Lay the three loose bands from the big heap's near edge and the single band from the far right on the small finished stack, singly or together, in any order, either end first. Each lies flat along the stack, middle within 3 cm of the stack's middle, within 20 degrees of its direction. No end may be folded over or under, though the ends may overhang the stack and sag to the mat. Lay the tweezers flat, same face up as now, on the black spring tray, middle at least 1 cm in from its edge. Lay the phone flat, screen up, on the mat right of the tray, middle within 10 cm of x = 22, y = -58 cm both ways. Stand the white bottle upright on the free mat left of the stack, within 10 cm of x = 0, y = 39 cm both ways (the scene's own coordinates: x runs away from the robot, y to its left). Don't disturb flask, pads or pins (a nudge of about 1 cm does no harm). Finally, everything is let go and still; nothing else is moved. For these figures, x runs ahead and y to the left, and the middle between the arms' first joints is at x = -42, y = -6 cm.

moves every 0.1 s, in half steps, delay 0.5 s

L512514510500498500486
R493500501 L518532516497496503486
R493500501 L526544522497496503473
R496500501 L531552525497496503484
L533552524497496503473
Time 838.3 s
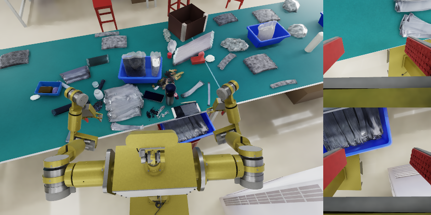C560 R597775392500600503600500507085e612746347 L384775381503600502600497503084e375747335

L533552524496496504484
L525544518496496504481e504500502
L516534512496496501493e500500500
L503520503497498500495
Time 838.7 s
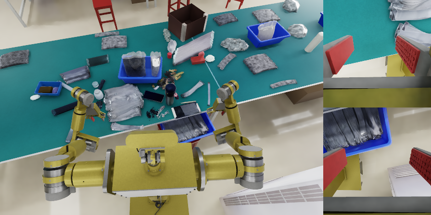C560 R597775392500600503600500507084e612746347 L391783387502600502600498506051e377748335

L496508496
L493506493
L493506493
L493506493
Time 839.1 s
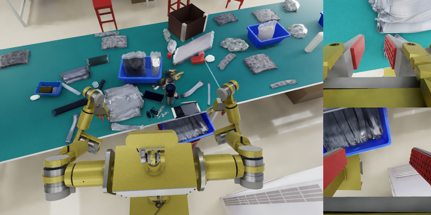C560 R597775392500600503600500507084e612746347 L398791393500600501600500509026e380749336

L496504496
L497504497
hold
hold
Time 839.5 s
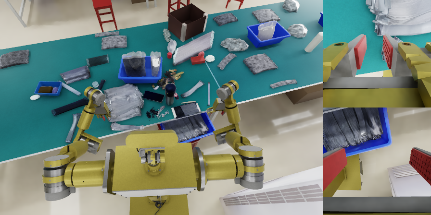C560 R597775392500600503600500507084e612746347 L399791393500600501600499509025e380749336

hold
L502510509
L508522517
L506530516
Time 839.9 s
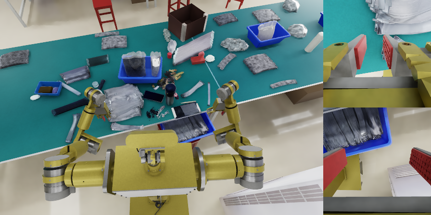C560 R597775392500600503600500507084e612746347 L399792393501600501600499509025e380749335

L506534513
L503530506
L500526500
L500518500
L501512499
L500508500
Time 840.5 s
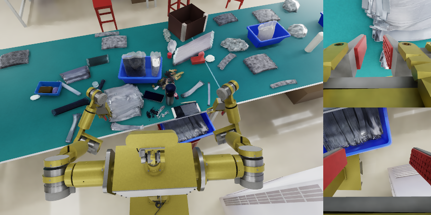C560 R597775392500600503600500507084e612746347 L400798396501600501600499510025e380749335

L499508499
L499504499
hold
hold
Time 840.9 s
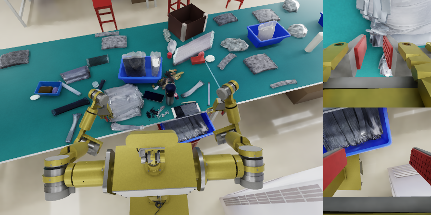C560 R597775392500600503600500507084e612746347 L400802397501600501600499510025e380750334

hold
hold
L500504500
L500506500
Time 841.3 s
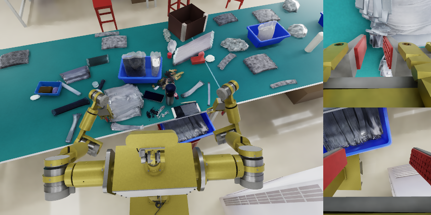C560 R597775392500600503600500507084e612746347 L400803396501600501600499510025e380751333

L500504500
hold
hold
hold
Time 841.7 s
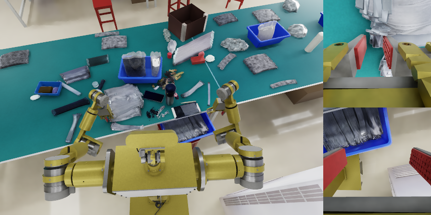C560 R597775392500600503600500507084e612746347 L400803397501600501600499509025e380751333

L500500500499500501495
L500500500499500501495
L501500501500500500495
L500500500500500500490
L500500500500500500495
L500500500500500500491
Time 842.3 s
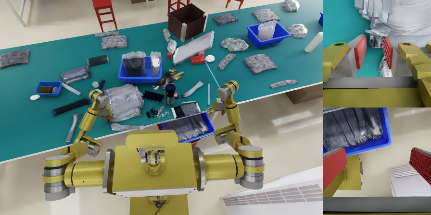C560 R597775392500600503600500507084e612746347 L400804397501600500600499509025e380751333

L500500500500500500492
L500500500500500500492
L500500500500500500493
L500500500500498500494
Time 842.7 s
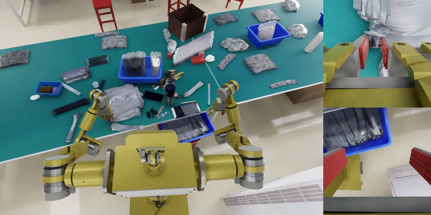C560 R597775392500600503600500507084e612746347 L401804397501600501600499509016e380751333

L499500499500498500495
L499500499500500500495
L500500500500500500495
L500500500500500500505
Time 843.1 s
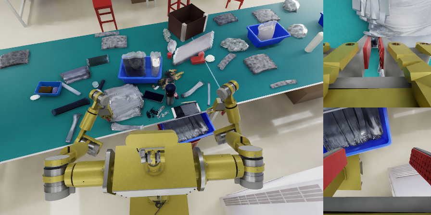C560 R597775392500600503600500507084e612746347 L401803397501600501600499509010e380751333

hold
hold
hold
L503492500
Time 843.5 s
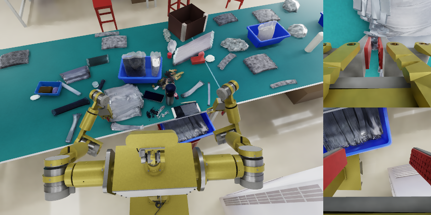C560 R597775392500600503600500507084e612746347 L401804397501600501600499509009e380751333

L504484502
L508468503
L513456505
L522440509
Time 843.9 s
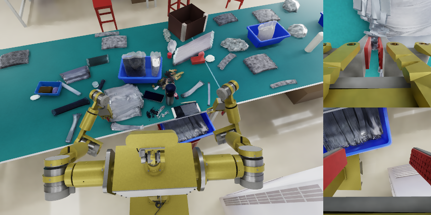C560 R597775392500600503600500507084e612746347 L401804397501600501600499509009e380751334

L529428508
L541414512
L549404515
L559402517
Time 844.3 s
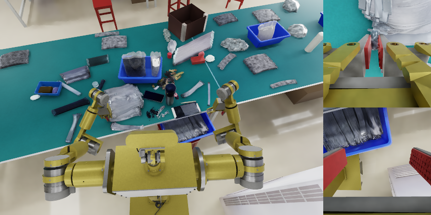C560 R597775392500600503600500507084e612746347 L401798397499600500600501510009e382748337

L567400517
L577404516
L583410516e538418541
L590418513e532416538
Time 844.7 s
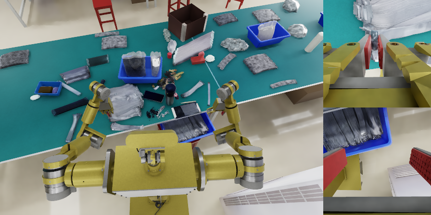C560 R597775392500600503600500507084e612746347 L409780399500600500600500510009e389739345

L593424507
L595432494
L594440482501504501500
L592450465500506500500e538448506
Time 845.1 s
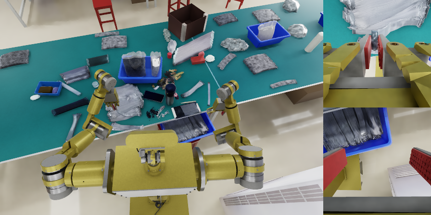C560 R597775392500600503600500507084e612746347 L425760401500600500600500510009e401725354

L586458451500508500500e528458504
L572468442501510501500
L565474435501510499500
L550482433501510499500
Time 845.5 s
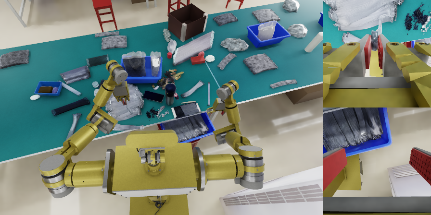C560 R597775392500600503600500507084e612746347 L445745400500600501600500509009e411710358

L537490434500510500500e497484506
L527494446500508500500e496488504
L518496457501506501500
L511498471
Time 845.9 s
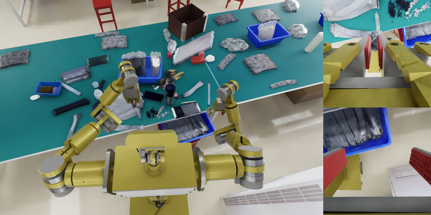C560 R597775392500600503600500507084e612746347 L461738387500600500600500504009e418703358

L507500480e483484508
L503500492e478482509
hold
hold
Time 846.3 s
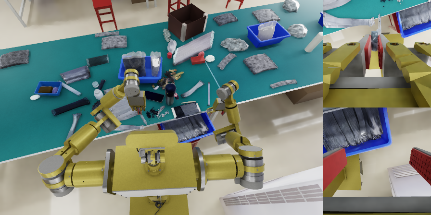C560 R597775392500600503600500507084e612746347 L468736375499600501600501498009e418701359

hold
hold
hold
hold
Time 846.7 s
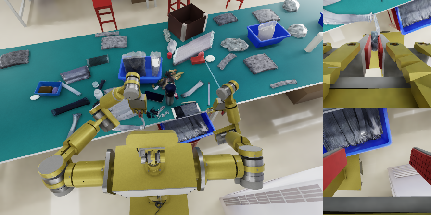C560 R597775392500600503600500507084e612746347 L469736372500600500600501497009e417699360

hold
hold
hold
hold
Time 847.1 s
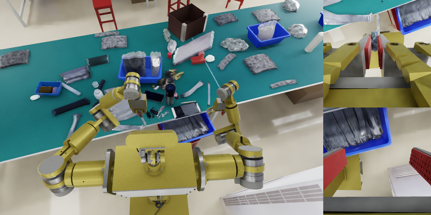C560 R597775392500600503600500507084e612746347 L469736372500600500600501497009e417699360

hold
hold
hold
hold
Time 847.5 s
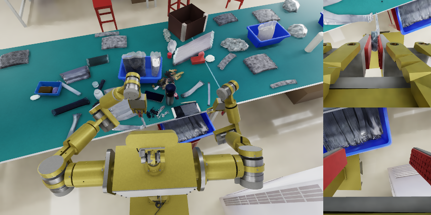C560 R597775392500600503600500507084e612746347 L469736372500600501600501497009e417699360

L494512497500504500500
L486524497
L477520499e461506508
L472512502e454498509
L462508505500502500500
L460508507
L451514509500504500500
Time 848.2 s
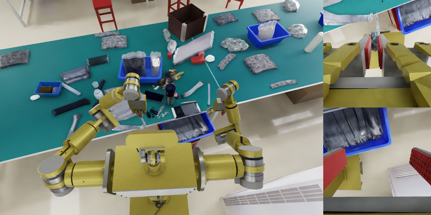C560 R597775392500600503600500507084e612746347 L468739372499600501600501495009e414700360

L446518509500508500500
L440532511500506500500
L437544514500504500500
L433564515
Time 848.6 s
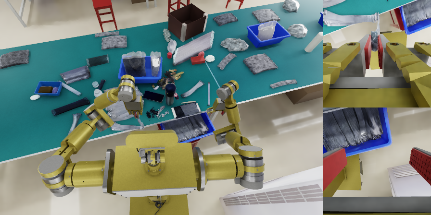C560 R597775392500600503600500507084e612746347 L461741373500600501600500494009e406703361

L431582517
L423590516
L417594516
L414592519499502501500
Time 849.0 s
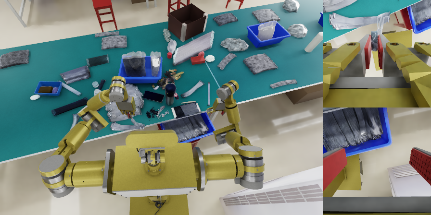C560 R597775392500600503600500507084e612746347 L448747375500600501599501489009e394710360

L410590517e426556449
L414586516499504501500e433550447
L426586514500510500500
L433576513500512500500
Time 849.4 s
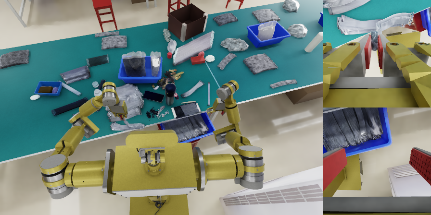C560 R597775392500600503600500507084e612746347 L432766380500600501599500488009e378722354

L440568509499514501500
L457554509499510501500
L470544506499508501500
L483534502
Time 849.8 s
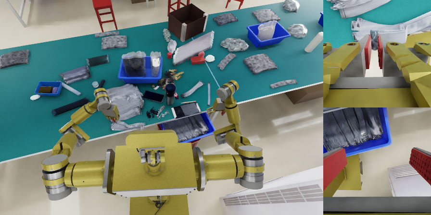C560 R597775392500600503600500507084e612746347 L416784384500600501598500482009e363731345

L490526501
L496514501
hold
hold
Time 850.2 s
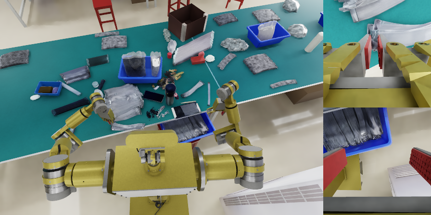C560 R597775392500600503600500507084e612746347 L406797387500600501596500473009e355734338

hold
L500498500500502500517
L500498500500502500517
L500500500500500500513
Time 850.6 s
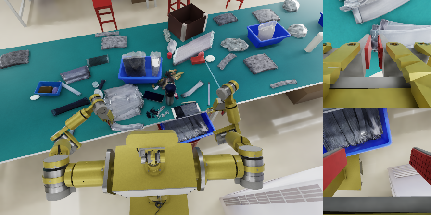C560 R597775392500600503600500507084e612746347 L405800387500600501596500473009e354735337

hold
hold
hold
hold
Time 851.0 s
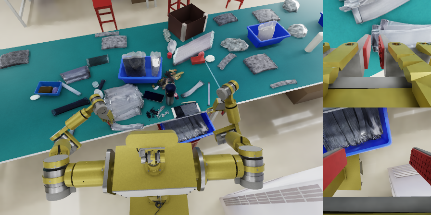C560 R597775392500600503600500507084e612746347 L405800387500600501596500473022e354735337

L499478501
L498456504
L486436529504484499515
L474422551509470498515
L463422572511464498528
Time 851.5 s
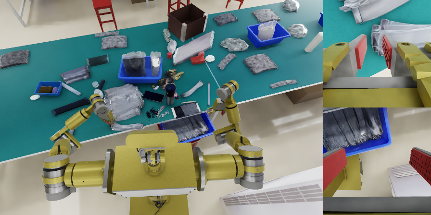C560 R597775392500600503600500507084e612746347 L405800387500600501596500473024e354734337

L457430583513460499520
L449452593513474499522
L446470601516490499512
L440490603514494501514
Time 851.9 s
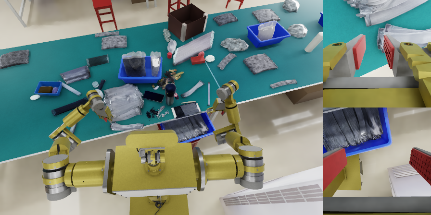C560 R597775392500600503600500507084e612746347 L401787393500600503599501484036e354730340

L440502603514498501509e508482512
L440508603514498501512e512484513
L442508602511498501508
L448508591511500501510
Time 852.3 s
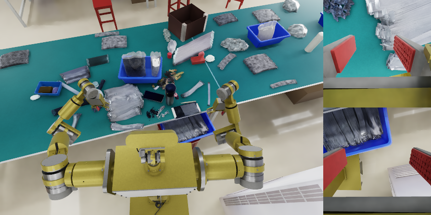C560 R597775392500600503600500507084e612746347 L391777412500599513600500503062e353722345

L452506581511500501507
L466504555506498500507
L480502534503498500500
L491502517
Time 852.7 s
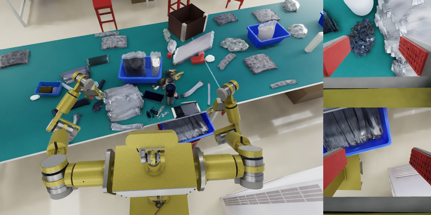C560 R597775392500600503600500507084e612746347 L377778435499597523600500504074e354717347

hold
hold
hold
hold
